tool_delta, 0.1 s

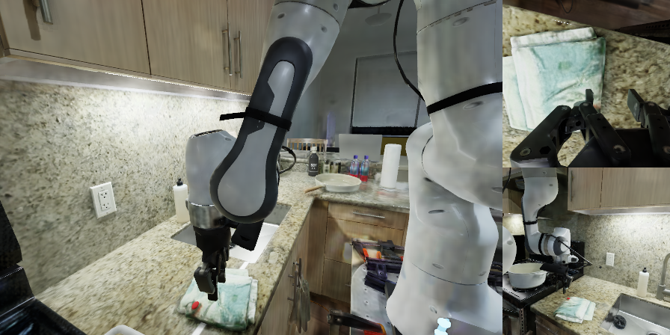R -84 375 396, 1 100 -1, -21 -1 -98, 45. Camera 488, 0 24 97, 100 2 0

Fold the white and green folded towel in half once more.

R494499502501499500499
